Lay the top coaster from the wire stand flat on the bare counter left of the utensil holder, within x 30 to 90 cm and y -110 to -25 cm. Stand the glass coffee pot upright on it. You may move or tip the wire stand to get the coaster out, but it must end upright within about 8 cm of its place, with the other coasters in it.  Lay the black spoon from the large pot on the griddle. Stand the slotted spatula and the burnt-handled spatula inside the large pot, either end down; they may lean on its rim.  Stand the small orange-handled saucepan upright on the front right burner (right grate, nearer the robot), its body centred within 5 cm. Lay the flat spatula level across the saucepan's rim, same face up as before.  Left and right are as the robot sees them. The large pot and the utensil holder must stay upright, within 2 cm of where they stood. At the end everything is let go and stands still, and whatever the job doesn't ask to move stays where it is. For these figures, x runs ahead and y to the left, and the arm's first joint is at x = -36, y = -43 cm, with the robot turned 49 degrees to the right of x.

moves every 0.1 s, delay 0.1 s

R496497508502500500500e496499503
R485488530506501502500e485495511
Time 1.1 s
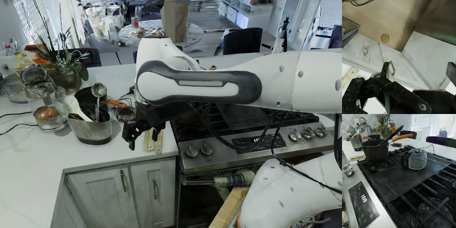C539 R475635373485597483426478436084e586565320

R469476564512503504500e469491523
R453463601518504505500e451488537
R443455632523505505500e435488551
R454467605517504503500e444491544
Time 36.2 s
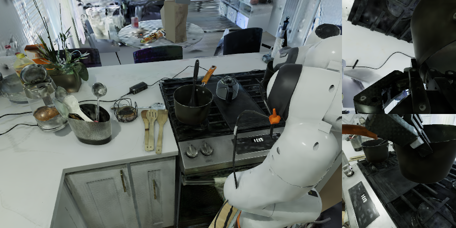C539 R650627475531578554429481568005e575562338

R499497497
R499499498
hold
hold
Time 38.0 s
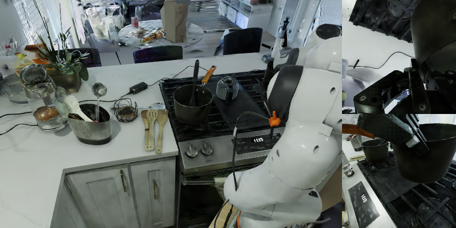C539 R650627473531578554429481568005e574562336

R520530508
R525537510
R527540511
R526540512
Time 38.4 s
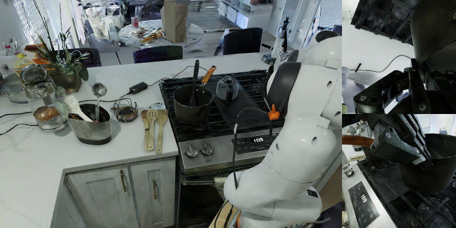C539 R654635474531579553430481569005e576563342

R525538512
R524535513
R518523511
R516519511
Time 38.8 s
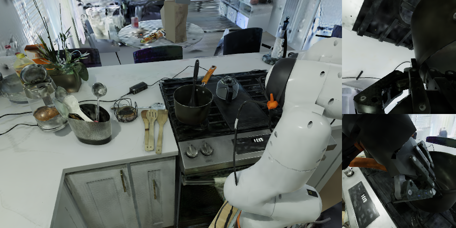C539 R661648476530579553430481569005e579564351

R514516511
R511511509
R509510508
R508509507
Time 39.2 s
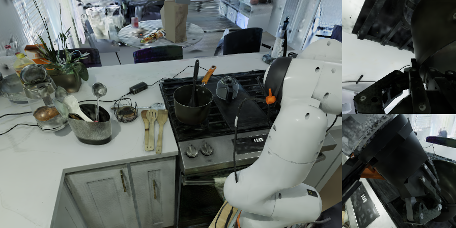C539 R664654478530579553430481569005e580566357

R506509506
R505508505
R504508505
R504507504
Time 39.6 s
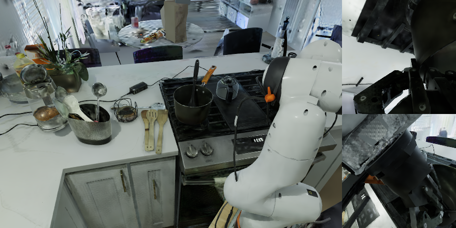C539 R665657478530579553430481568005e581567360

R505506503
R505508502
R505509501
R504509501
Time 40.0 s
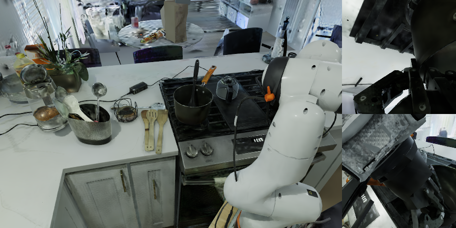C539 R666658479530578554429480568005e581567361

R504509500
R503509500
R503509500
R503509500
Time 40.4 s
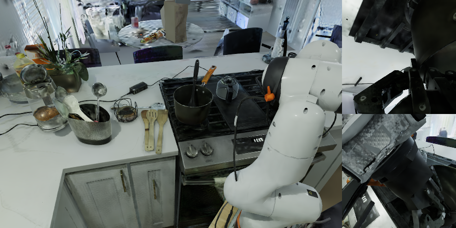C539 R666658480531578555429480568005e581568361

R503509499
R502509499
R501509498
R500509498
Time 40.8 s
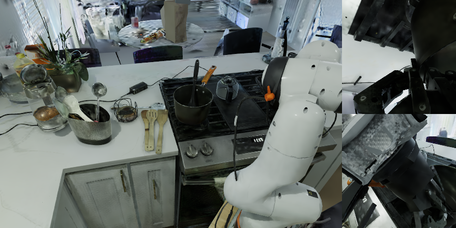C539 R666658480531577555429480567005e581568362

R500509498
R500509497
R500509497498500501534
R500509497498500501534
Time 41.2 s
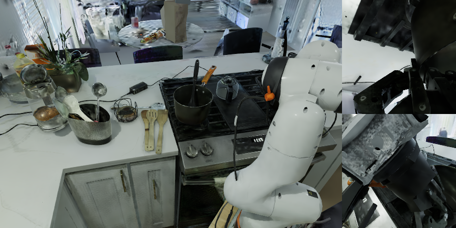C539 R667658480531577555429480567006e581568362

R500509497498500501533
R500505497499500501523
R499497499500499500514
R498493500501499500505
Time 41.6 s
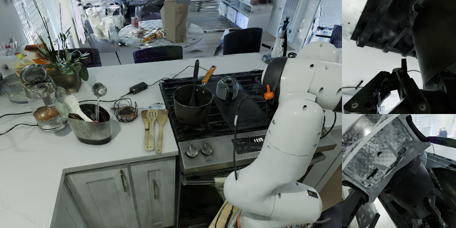C539 R667662480531579553429481568034e582569364

R497492501
R497493500
R496494499
R497496498
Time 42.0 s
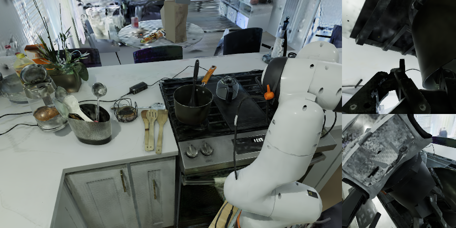C539 R667661480531578554429481568039e582569364

R497498498
R497500497
R497502497
R497492497
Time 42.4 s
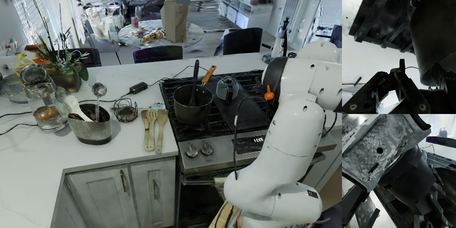C539 R667660480531578555429481567039e582568363

R497481497
R496470497499499500500
R496463496499498500500
R485460492500492499500
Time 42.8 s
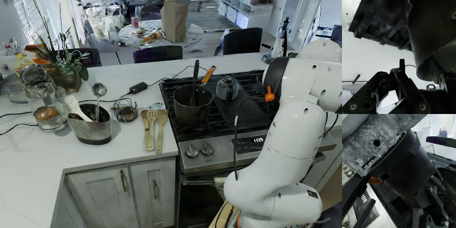C539 R666655480530578555427481566039e581567360

R475460489501487497500
R463461486501480496500
R453464484501477495500
R448469485502476495500
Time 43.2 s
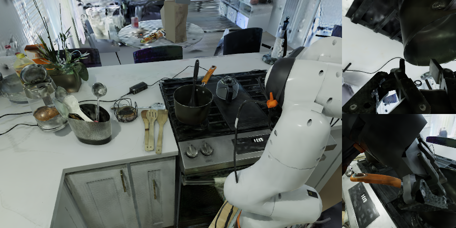C539 R661643477525576560418483555039e578564350

R448473486502476495500
R450478488502477496500
R453481489502478496500
R456484490502479497500
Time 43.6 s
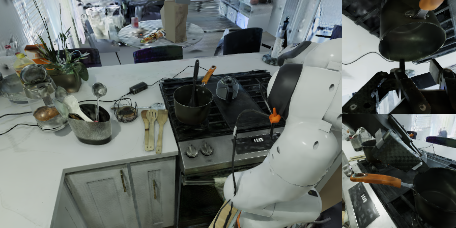C539 R648635474515574565408487536039e575562338

R457485491502480497500
R457486492502480497500
R457487493502480497500
R457488493502480497500
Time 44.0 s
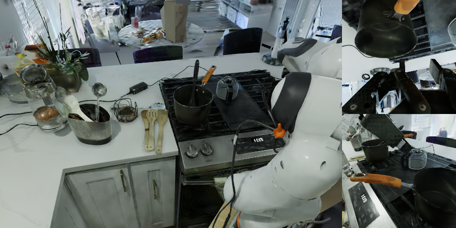C539 R633628471502572569401491513039e574562328

R457488494503480497500
R458489494503480497500
R460490495503481497500
R471494496502486498500
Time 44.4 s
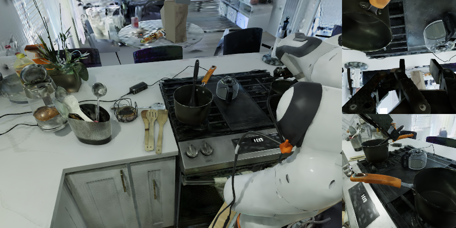C539 R620624469490571570400495491039e574563320

R475496498501488499500
R479498499501489499500
R481498500501490499500
R484499500501492500500
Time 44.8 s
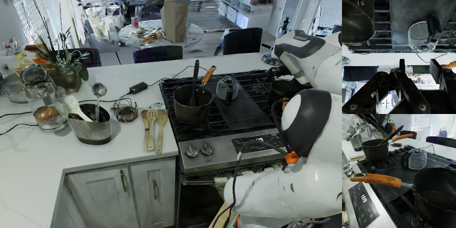C539 R612622468484570569402498479039e574564316

R489500500501494501500
R491500500501495501500
R493500500500496501500
R493500501500496501500
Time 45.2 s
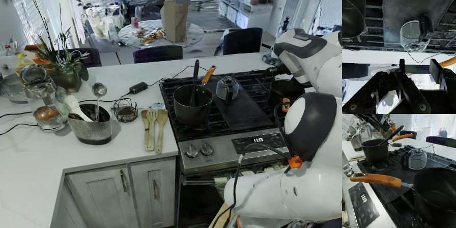C539 R607621467479570568404500470039e575565315

R492500501500496501500
R493500502500496500500
R495500502500497500500
R498501502
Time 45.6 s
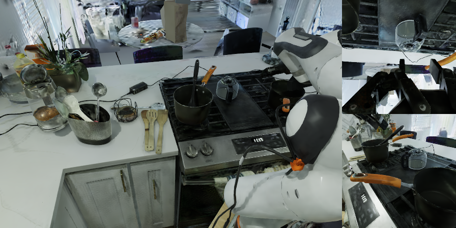C539 R605620467476570568406501466039e575565314

R501502502
R502503502
R503503502
R503503502
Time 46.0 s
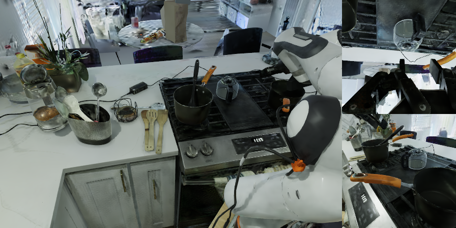C539 R603620467475570567406501465039e576565313

R503502502
R502501502
R502501502
R502500502
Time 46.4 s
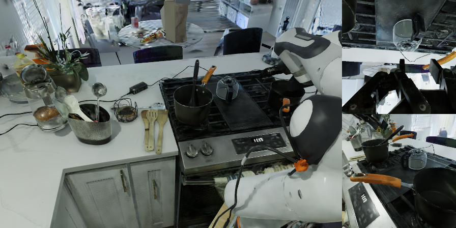C539 R604620467474569567407500465039e577565313

R502500501
R502500502
R502499502
R502499502
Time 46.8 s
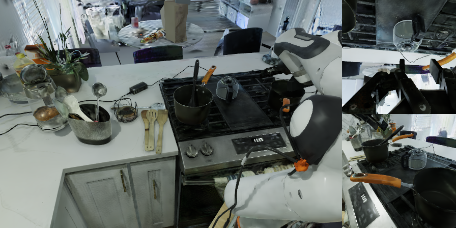C539 R604620467475570567407500464039e577565313

R502499502
R502499502
R501500502
hold
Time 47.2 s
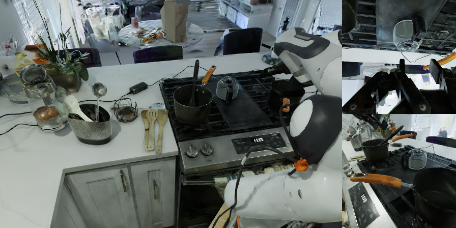C539 R604620467475570567406500465039e577565314

hold
hold
hold
hold
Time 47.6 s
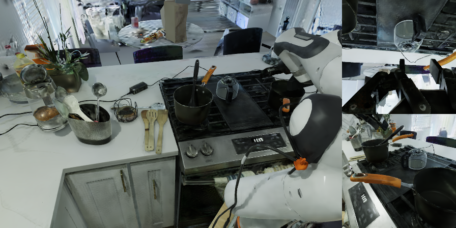C539 R604620467475570567406500465039e577565314

hold
R499500501e501500500
R495500504499500501500e501499503
R488500509498500502500e501498508
R480500515496500503500e502497514
R472501521493500503500e502496521
R464502526491500503500e501494528
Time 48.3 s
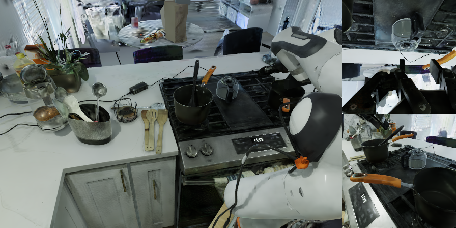C539 R602620469474570566406498465039e577565315

R456503531488500504500e499494534
R448505533486500505500e497494540
R442506535484501505500e495495545
R435508536483502504500e492496548
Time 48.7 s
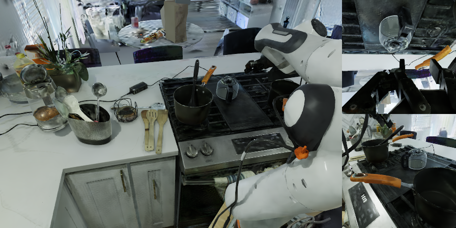C539 R587621478472576559406492467039e577563324

R429510536483503503500e489497551
R422513534482504502500e486499552
R417515532482505501500e482502554
R413517528481506500500e478504554
